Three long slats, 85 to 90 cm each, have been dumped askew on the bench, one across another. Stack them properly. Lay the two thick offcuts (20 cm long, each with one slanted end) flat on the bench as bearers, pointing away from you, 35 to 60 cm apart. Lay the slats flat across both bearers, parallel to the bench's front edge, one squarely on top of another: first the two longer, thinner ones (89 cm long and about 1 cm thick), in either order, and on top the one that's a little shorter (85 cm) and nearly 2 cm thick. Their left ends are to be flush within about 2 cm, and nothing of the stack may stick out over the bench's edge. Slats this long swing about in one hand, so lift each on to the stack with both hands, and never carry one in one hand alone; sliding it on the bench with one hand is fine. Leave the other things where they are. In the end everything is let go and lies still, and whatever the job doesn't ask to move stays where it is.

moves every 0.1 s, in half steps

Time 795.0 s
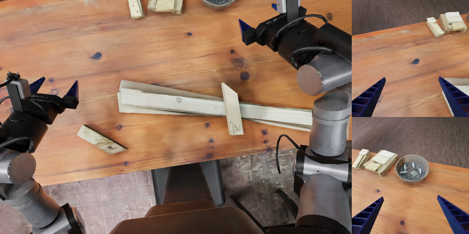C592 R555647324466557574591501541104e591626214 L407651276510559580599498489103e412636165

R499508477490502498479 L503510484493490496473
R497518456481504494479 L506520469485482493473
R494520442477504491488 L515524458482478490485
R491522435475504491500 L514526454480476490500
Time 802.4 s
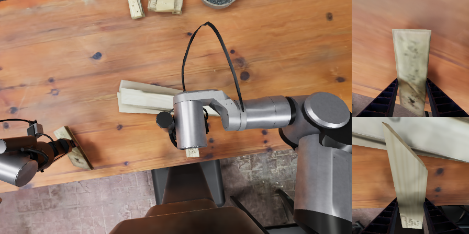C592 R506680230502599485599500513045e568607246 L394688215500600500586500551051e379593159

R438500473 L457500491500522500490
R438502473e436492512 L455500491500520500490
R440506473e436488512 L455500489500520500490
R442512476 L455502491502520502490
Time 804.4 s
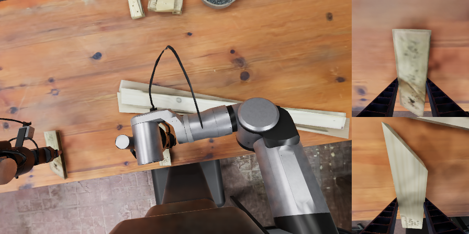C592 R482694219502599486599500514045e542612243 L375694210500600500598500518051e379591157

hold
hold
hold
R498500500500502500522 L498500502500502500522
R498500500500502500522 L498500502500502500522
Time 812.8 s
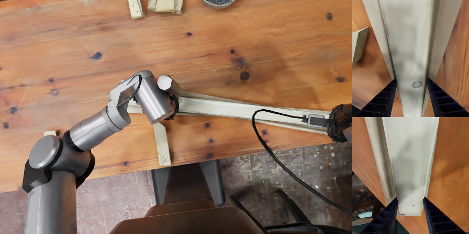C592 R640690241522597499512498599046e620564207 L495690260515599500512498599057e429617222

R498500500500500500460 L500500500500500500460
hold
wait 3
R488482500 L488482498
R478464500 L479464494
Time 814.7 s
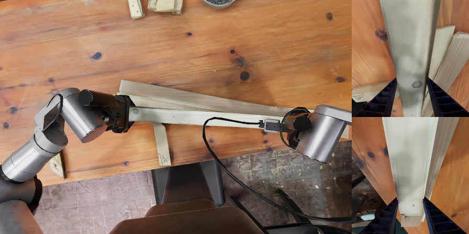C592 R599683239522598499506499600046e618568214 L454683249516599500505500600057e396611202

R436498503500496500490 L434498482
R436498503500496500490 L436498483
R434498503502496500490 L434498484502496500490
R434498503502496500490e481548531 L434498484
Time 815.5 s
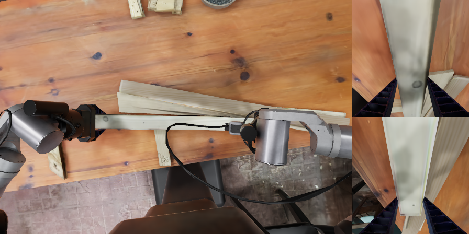C592 R572682239522597500501500600046e608585228 L426683241515599500501500600057e383600185

R432500502502496500490 L434500482e484484458
R432500502 L432498482500496500490
R432498502502496500490 L432498484
R432498504 L434500484500496500490
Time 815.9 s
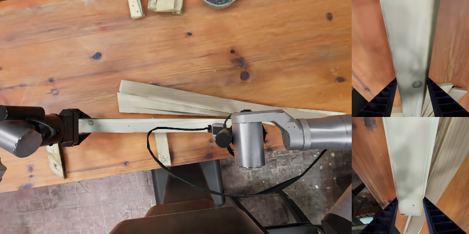C592 R558682238523597501499499600046e598594236 L413683238515599501499500600056e380595178

R432500504500496500490 L432500482
R432500504 L432500482500496500490
R432500502500496500490e432502541 L432498484500496500490
R432500502e428492541 L434498484500496500490
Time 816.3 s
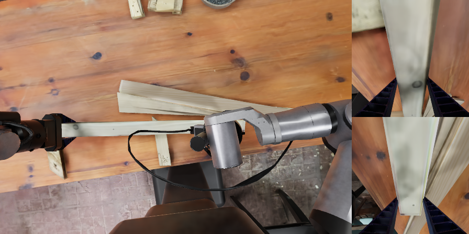C592 R543682238523597501497500600046e585598243 L398683234515599500497500600057e378591173

R434500505502496500490 L433498486500496500490
R432500502 L434500484500496500490
R432500502502496500490 L432500484500494500490
R432498504e423482525 L432498484e501502486
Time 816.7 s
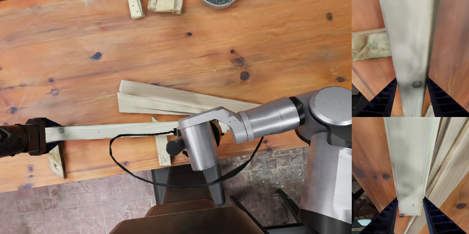C592 R530682237522597501494500600046e570600248 L385683230515599500495500600056e378588170

R430498504500498500490e421472525 L432498484e500506488
R433500507 L434500484502494500490
R432502502502498500490 L434500482
R433504501 L434500484500496498490
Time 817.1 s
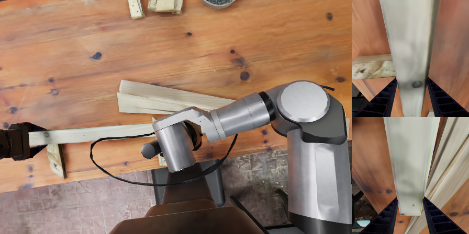C592 R515682237522597502492500600046e555598251 L371683226515599501493500600057e378589169

R458502504e454476507 L458500494
R466502505500498500490e458470508 L466502495
R463504509 L464504495500496500490
R460506504 L461504490
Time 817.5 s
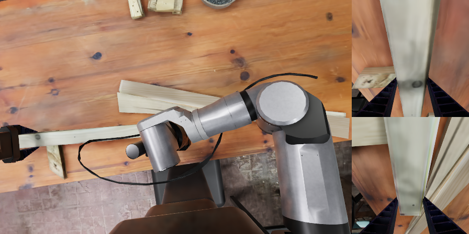C592 R507683237522597502490500600046e546595251 L363684224516599501491500600057e378591171

R475504503 L476502497
R483508503e478488500 L482506498
R483512503e478486500 L484510499
R485512505 L486510499
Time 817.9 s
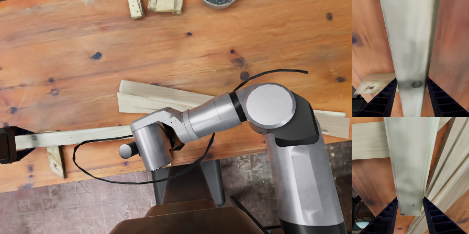C592 R503685237522597502490500599046e541594251 L359686223516599501490500600056e379593172

R489510504 L488508500
R491508504502500500490 L490506500
R491510504 L492506500
R491510502 L490506498
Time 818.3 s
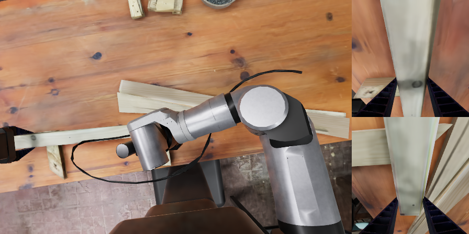C592 R501686237522597502490500599046e539595250 L357688223516599502490500599056e379594174

R491510502 L491506496
R493506503 L494504499
R497504504e494492501
R499502504e496492501
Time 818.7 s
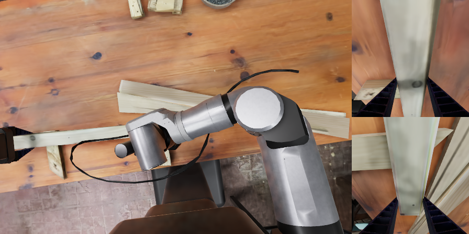C592 R500687237522598502489500599046e538595250 L356688223516599501490500599056e380595175

hold
hold
hold
R500502502500500500522 L500502500500498500522
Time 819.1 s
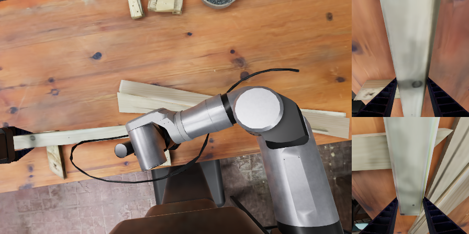C592 R500687237522597502489500599047e537595250 L356688223516599501490500599058e380595175

R500500502500500500522 L500502500500498500522
R500500500500500500519 L500500500500500500518
hold
hold
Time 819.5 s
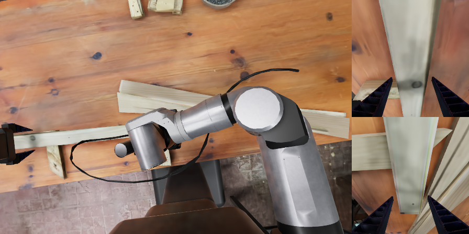C592 R500687237522597503489500599067e538594250 L356688223516599502489500599077e380595174

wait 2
R508478500 L506480501
R516458501 L511460504
R536456503500502500500 L532458513502504498500
R553464501 L549466518
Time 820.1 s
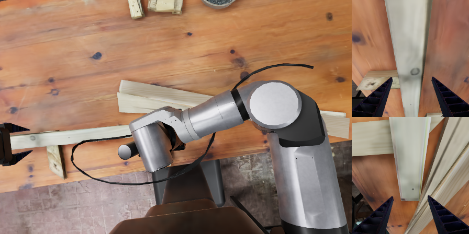C592 R506681237522597502490500600067e543590252 L360682224516599502489500599077e378590172

R566476499500504500536 L559478522500506498505
R566484497500504500536 L560484525500506498505
R570492496500504500522 L563492523500506498500
R572498496500504500505 L563494523500506498500
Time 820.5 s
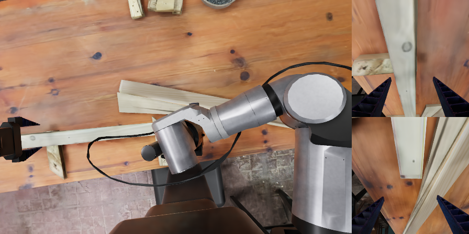C592 R520678238522597502494499600102e557587254 L372679229517599501492500600081e378588171

R572500496 L565498523500506498500
R570500496498504500500 L564498525500506498500
R573500494 L566500526500506498500
R572500496500504500500 L564500525500506498500
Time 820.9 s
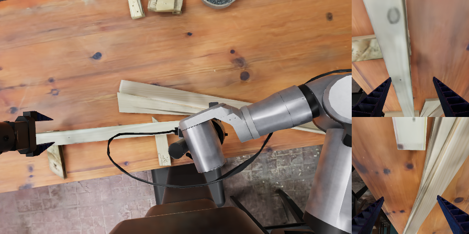C592 R534677238522597502496499600102e571584252 L384679233517598500495501600081e378589172

R573502494 L567498524500508498500
R571502494498504500500 L567498524500506498500
R573500494 L566498526501506496500e509528516
R572500496500504500500 L564500525500506498500e511532518
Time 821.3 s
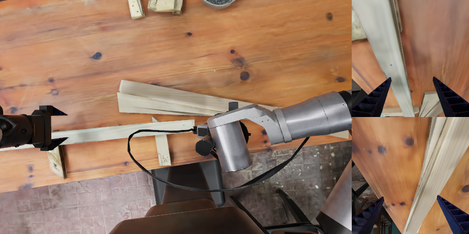C592 R549677238522598501499499600102e585580247 L397679238518598499498501600081e379593176

R572500496500506500500 L566498528502506498500
R571502494 L566496526503506496500
R570502496498504500500 L565498523500506498500
R573500494498506500500 L565498523500506498500
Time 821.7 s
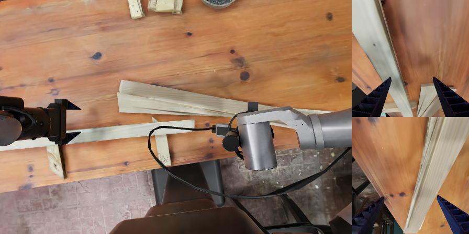C592 R564677238522598500502499600102e599575239 L409679243519598499501500600081e381598181

R572500496e563482443 L567498524500506498500
R573500494498504500500e559484441 L565498523500506498500
R568500496500506502500 L564498525500506498500
R569500500500506500500 L562498525500506498500
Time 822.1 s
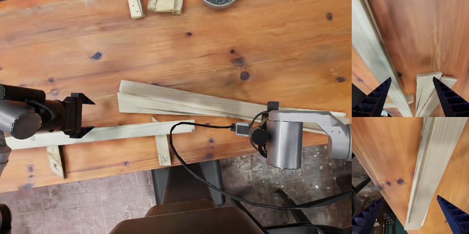C592 R578677238521598499505500600102e610570227 L422679248520598498505501600081e385602188

R572500496498506500500 L565498523500506498500
R574502497500506500500 L565498523500506498500
R574502497500506498500 L565498523500506498500
R574500497 L562498525500504498500
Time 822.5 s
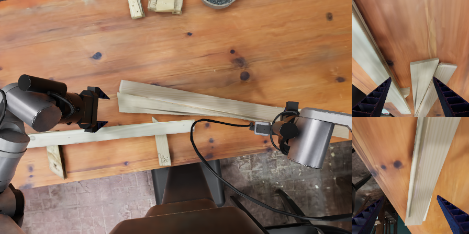C592 R593678237521598499507500600102e616564217 L435678253521598498508501600081e390607196

R574500499500506500500 L562498525500504498500
R576500497500508500500 L563498523500506498500
R576500497500506498500 L561498523
R574500497500506498500 L560500525500504498500
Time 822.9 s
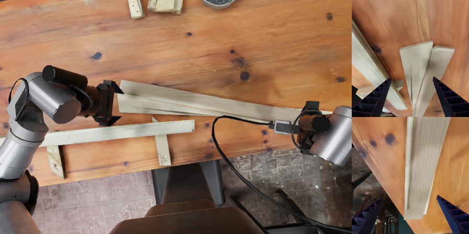C592 R608677238521598499510499599102e618559208 L448678258522597497511500599081e397610204

R574500497498506500500 L560500525
R576500497498506498500 L561498523500504498500
R576502499500506498500 L563500523500506498500
R574502497500506500500 L561502523
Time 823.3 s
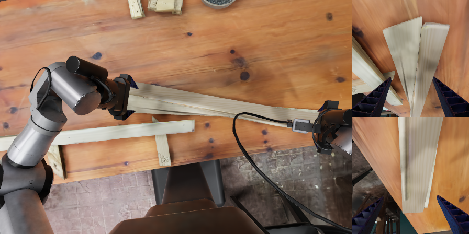C592 R622678238521598497513500599102e619557204 L460679262523597497514500599081e405612211

R576504497500508498500 L561504523498504500500
R576508497500506498500 L558508524500506498500
R546506495 L534506515
R540512496500504498500 L529510510
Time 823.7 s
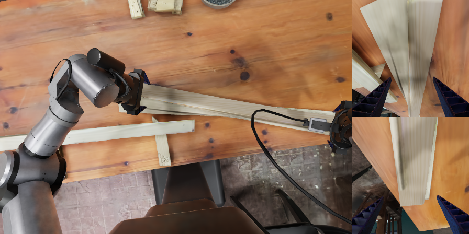C592 R634679238521598497516499599102e620556202 L470680266524597496517500599081e412613217

R539520498 L534516513
R544518495498504500500 L536516512498502500500
R525510497 L519508508
R516514499 L511510506
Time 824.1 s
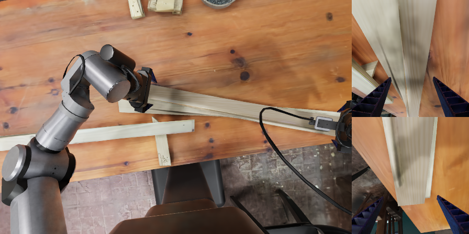C592 R640682238521598497517499598102e620558204 L475683268524597495517501598081e417614219

R511520498 L509516506
R511520494 L510518502500502498500
R509516496 L508514502
R509512496 L506512501
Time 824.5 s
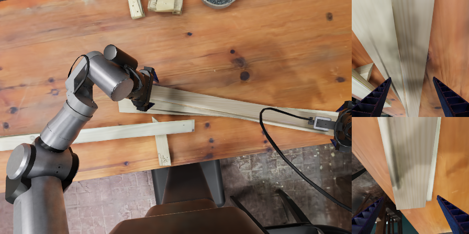C592 R641686238521598497517500598102e619560206 L476686269524597496518500598081e419615219

R507512497 L506512501
R507512497 L506510501
R507510497 L506510499
R507510495 L506510501
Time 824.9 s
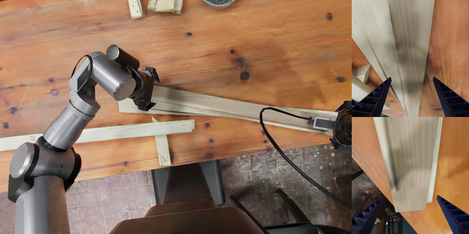C592 R642688238521598497517500598102e619562207 L477688269524597495518500598081e420615220

R505506497 L504506499
R503502496
hold
hold
R500506498500502498500 L502508500
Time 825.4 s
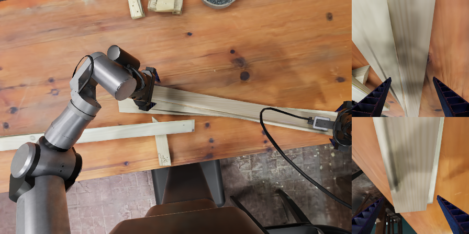C592 R643689238521598497518499598102e619562208 L477689269525597495518500598081e421616220

R500512498 L502512500
R498512498 L500512498
R503510496 L500512500
R502510498 L500514500
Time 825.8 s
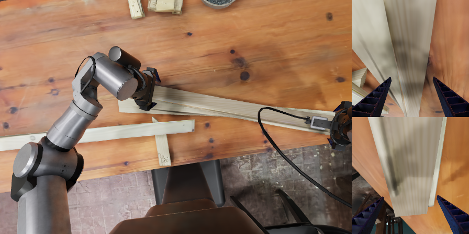C592 R642691238521598497518499598102e619564209 L477691269525597496518500598081e421616219

R502510498 L500514500
R502510498 L500512498
R503506496498500500460e504510493 L500508498500500500460
R502502498498500500460e504508491 L500504500500500500460
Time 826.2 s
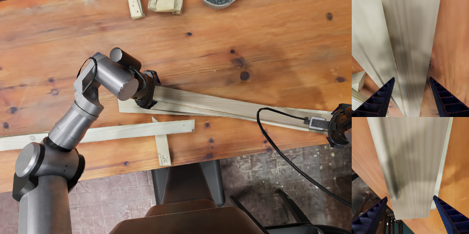C592 R642693237521598496518500598081e619565209 L477693269525597496518500598063e422617219

R502500502500502500460 L500500500500500500460
R502498498500500500460 L500500500500500500460
R502498498500500500460 L500500500500500500460
R502500498500500500460 L500500500500500500460
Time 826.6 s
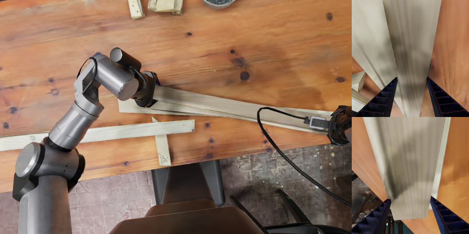C592 R642693237521598496518500598073e620565208 L477693269525597496518500598057e421617219

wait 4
R498476500 L496478499
R496454501 L492454498
R478446510 L474444499
R462448515500498498490 L460446496500498500490
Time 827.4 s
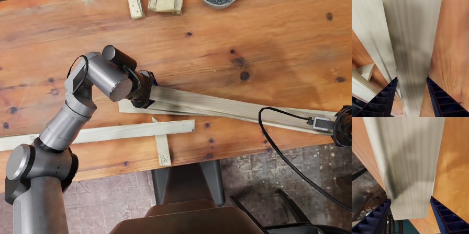C592 R640684238521598496518501598073e620560206 L474684268525597495518500598057e417615219

R450460516500496500490 L444460493500496500490
R443470519502494500490 L437472487500494500490
R439480518502494500490 L434482484
R437486518500494500490 L432488484500494500490
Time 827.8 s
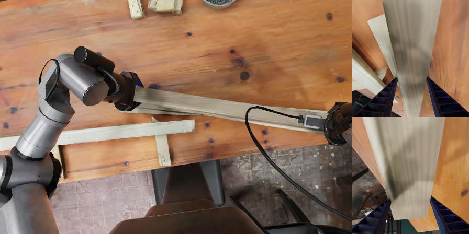C592 R628679241522598497514500599073e619558205 L462679266526597496514500599057e407612214

R437492520500494500490 L430496482500494502490
R435496517502494500490 L430498482500494502490
R436498513502494500490 L431500480500494500490
R436498513500494500490 L431500478500494500490
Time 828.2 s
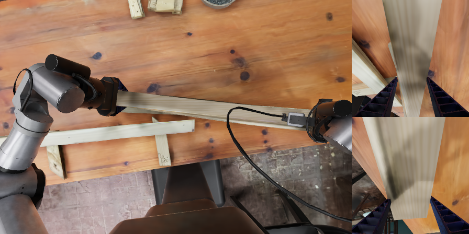C592 R615679243522598498511500599073e619560208 L448679262525597497511500599057e399610206

R436498513500494500490 L431500476500494500490
R438498512500494500490 L433500478500494500490
R439498508500494500490 L434500474500494500490
R440498506502494500490 L434500472502494502490
